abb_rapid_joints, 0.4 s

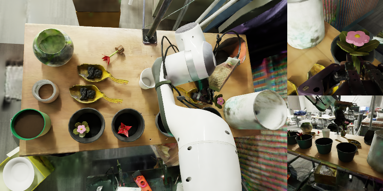R joints 15 33 -24 -86 -29 84 -54, 535 -214 191, -56 -58 -59, -74 67 5, 8. Camera 444 211 842, 16 -21 -97, -2 -98 21
MoveAbsJ [14.6,33.2,-24.4,-85.9,-29.1,83.8,-54.5], vmax, fine, tool0;
g_MoveTo 7.5;

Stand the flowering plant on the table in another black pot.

MoveAbsJ [17.5,31.2,-25.9,-91.8,-34.5,81.7,-49.8], vmax, fine, tool0;
g_MoveTo 0.0;
